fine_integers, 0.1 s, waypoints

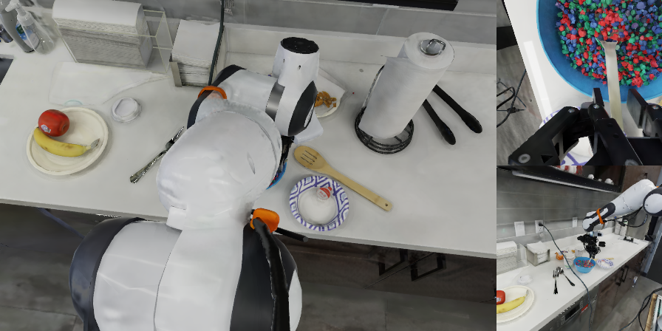R 581 -139 98, -19 4 -98, 93 -31 -19, 32. Camera 162 -67 915, 45 1 -89, 2 -100 0
58092,-13890,9777,-24226,-17597,2004,3161

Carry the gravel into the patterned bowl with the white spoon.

58104,-13888,9777,-24230,-17575,1988,0
